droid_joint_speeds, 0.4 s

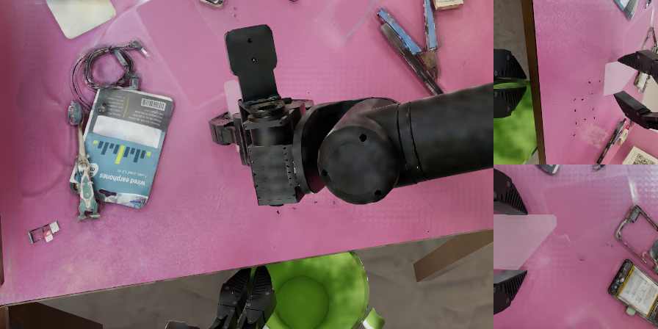R joints -85 -26 115 -105 -136 -7 -63, 470 -21 22, 43 2 -90, 5 -100 0, 71. L joints 30 34 -37 -122 30 8 22, 274 16 -42, 73 -43 -53, -32 -90 29, 9. Camera 158 48 1026, 24 -4 -97, -17 -99 0

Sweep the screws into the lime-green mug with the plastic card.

[0.00, 0.01, 0.00, 0.01, 0.00, 0.00, 0.00, 0.45, 0.01, 0.00, 0.00, 0.02, 0.00, -0.02, -0.01, 1.00]
